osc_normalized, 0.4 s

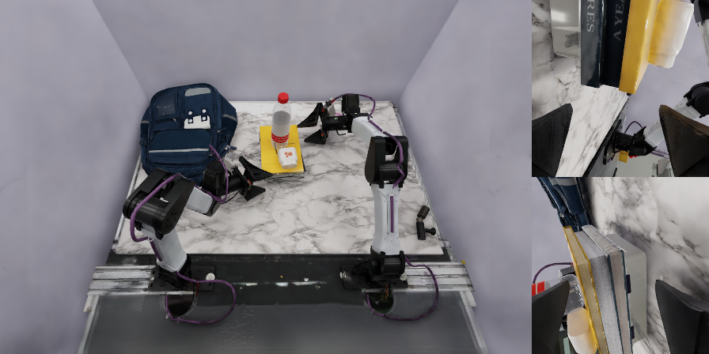R 544 -122 69, 28 88 -39, -5 -39 -92, 89. L 311 42 77, 50 -82 -28, 14 -25 96, 89. Camera -111 43 853, 49 -1 -87, -1 -100 0

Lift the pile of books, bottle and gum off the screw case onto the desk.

[0.036, 0.125, -0.005, -0.005, -0.010, 0.016, -1.00, 0.099, -0.049, -0.015, -0.008, 0.002, 0.012, -1.00]
